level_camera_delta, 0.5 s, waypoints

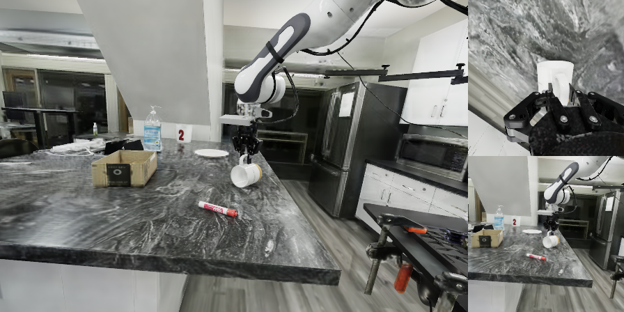R 60 167 727, 4 100 3, -75 1 66, 29. Camera 273, 2 21 98, 100 -8 0

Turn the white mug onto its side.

R507501500440498553501
